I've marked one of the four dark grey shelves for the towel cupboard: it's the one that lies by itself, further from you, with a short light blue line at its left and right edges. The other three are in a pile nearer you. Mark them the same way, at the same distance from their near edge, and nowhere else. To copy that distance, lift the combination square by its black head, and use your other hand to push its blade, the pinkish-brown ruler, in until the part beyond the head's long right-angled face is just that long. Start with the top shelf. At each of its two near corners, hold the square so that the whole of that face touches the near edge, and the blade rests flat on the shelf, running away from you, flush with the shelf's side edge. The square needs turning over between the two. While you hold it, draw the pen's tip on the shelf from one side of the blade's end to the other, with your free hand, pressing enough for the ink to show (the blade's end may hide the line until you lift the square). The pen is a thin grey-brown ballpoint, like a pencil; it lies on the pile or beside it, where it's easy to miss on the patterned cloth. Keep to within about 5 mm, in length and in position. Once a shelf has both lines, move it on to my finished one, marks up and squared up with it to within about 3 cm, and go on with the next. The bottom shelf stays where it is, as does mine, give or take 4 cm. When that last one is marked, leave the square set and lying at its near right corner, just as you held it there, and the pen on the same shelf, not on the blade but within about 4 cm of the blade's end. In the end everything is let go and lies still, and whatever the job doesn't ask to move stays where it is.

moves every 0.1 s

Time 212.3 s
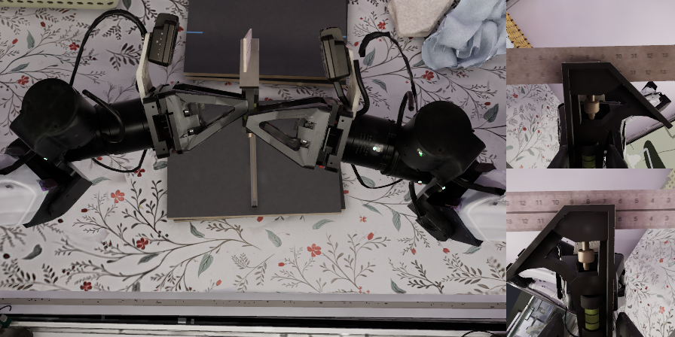C573 R496660314402490519501586551035 L495659317598490516500416446027

R501500500500501500460
R500499500500500501475
R500499500500500501475
R500499500500500501475
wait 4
L501501500500501500529
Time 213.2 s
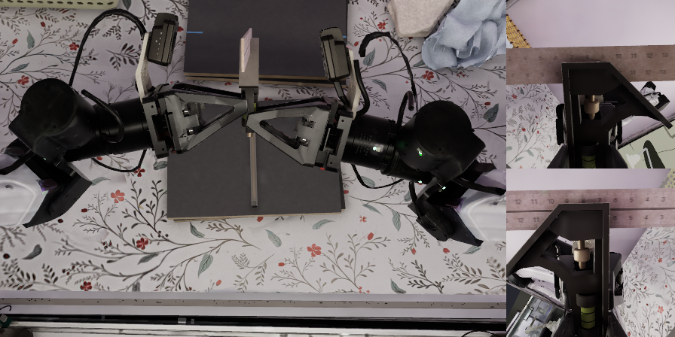C573 R496660314402490519501586552026 L495659317598489516500416446028

L501501500500501500529
L501501500500501500526
L502506500497501502500
L502509501496501503500
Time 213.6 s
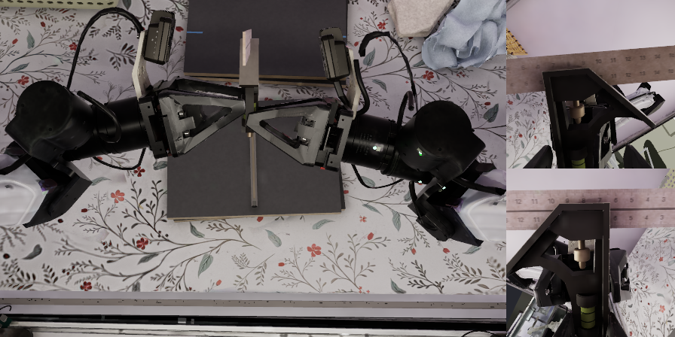C573 R496660314402490519501586550026 L495656317598486515497418443055

L502509501496501503500
L502509502496501503500
R509500511502504500490 L495508511496498503500
R517500523502507500490 L488507521497494502500
R524503528503508497490 L483508528497490503500
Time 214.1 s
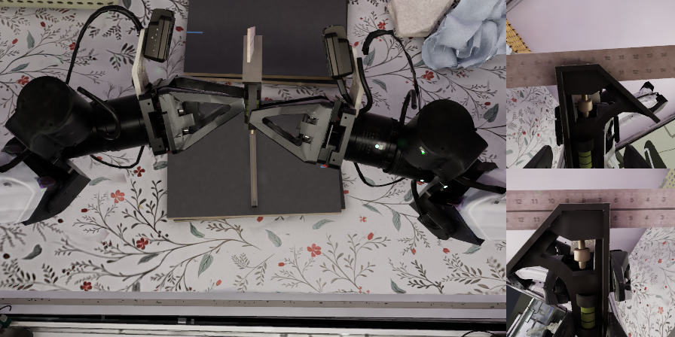C573 R498660316403490521502586551026 L494658319598488517500417444055

R529504529504507495490 L480508531498488505500
R529510513507500489490 L488514521498487510474
R526514496509493483490 L495516512499486515474
R525515483511487479490 L500517506500484518483
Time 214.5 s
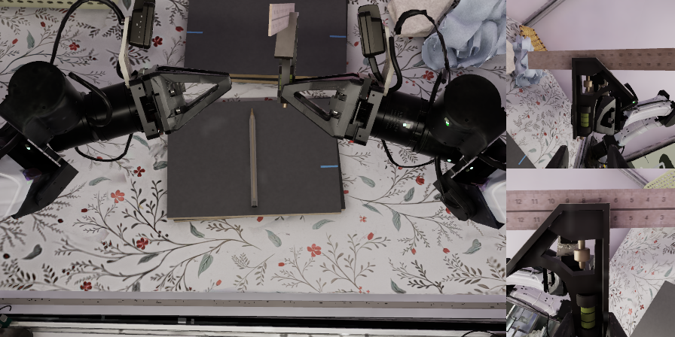C573 R507664324403498526513583554026 L490661325596497528513416447029

R524513477513484478490 L502520504500483520500
R524516475513483477490 L504526503500483522500
R524523475511483475490 L503530505499483523500
R524527475509482474490 L501530507499482524500
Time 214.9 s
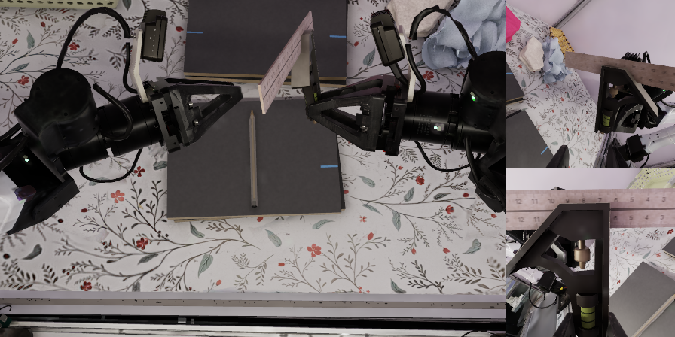C573 R515668320402515516522571567026 L492666323591514539534421450029

R525525475509482475490 L499529507499482524500
R525519476509482476490 L498527506500482524500
R527516474510481477490 L497526505500482524500
R527515471509480477490 L496526505501481524500
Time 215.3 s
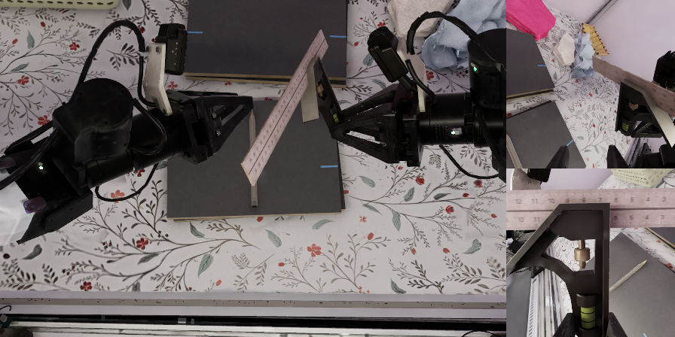C573 R522675317408538508530556577026 L494672323580533550556430456029

R529516469507480477490 L496525505501481524500
R530516467506480477490 L495527505501481524500
R532516467506481477490 L495531506500481524500
R532514467506482477490 L493536505499481526500
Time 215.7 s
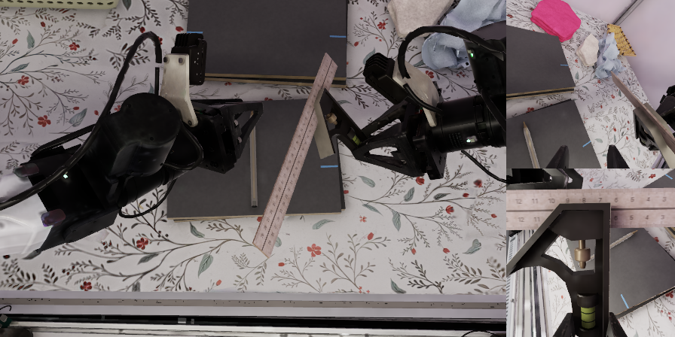C573 R529681313418558500528539587026 L496675323565546561574443464029

R532513467505482478490 L492537505498481526500
R532512467505483478490 L491535504499481526500
R531510467505483478490 L491533503499480525500
R531509467504483478490 L490533502499480525500
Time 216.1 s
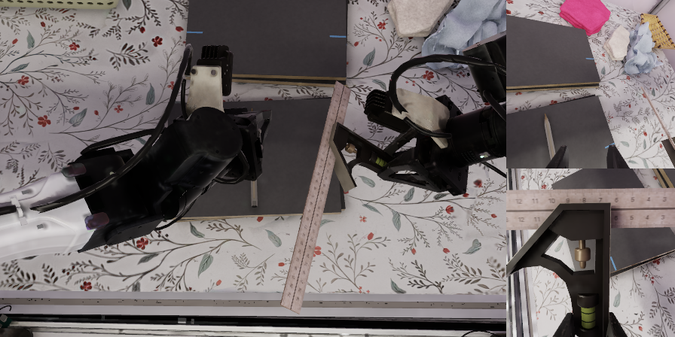C573 R538688309434575498524523594026 L498682323546558567588460475029

R531508468504484478490 L488534501499480525500
R531508467504484478490 L486534501499480525500
R532508466503484478490 L485534500500480526500
R532509466503485478490 L484537500500480526500
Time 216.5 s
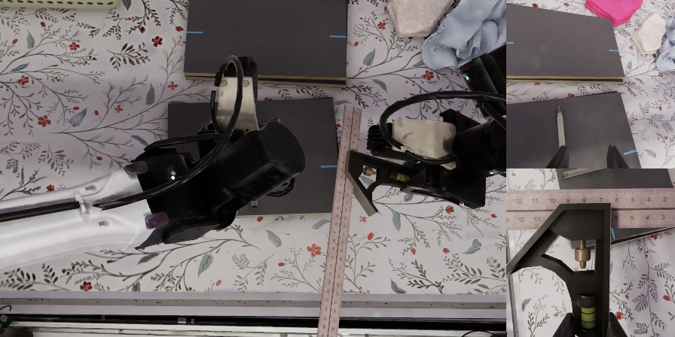C573 R545691306451587501513506599026 L500689323524566571597478488029

R532512466500487479490 L483537499501482524500
R529512467498490482490 L481534498501484521500
R527513467495492484490 L479529499502488516500
R524511468493494486490 L481522500503491511500
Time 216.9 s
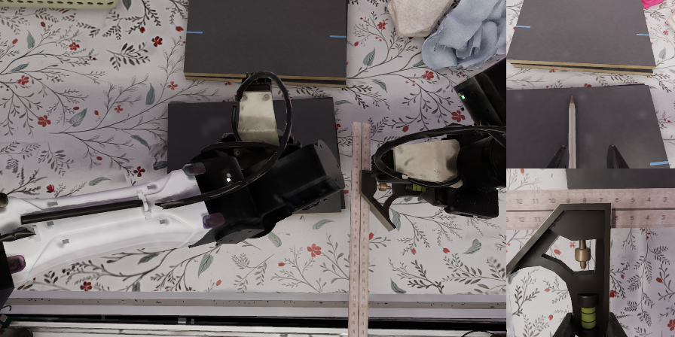C573 R550694304465593506504495600026 L500698322506570571600493498029

R521509470493495488490 L484518500504494508500
R519508470492496490490 L487517500504495507500
R518507470491496491490 L488520500503495507500
R518507470491497491490 L488522499503496507500
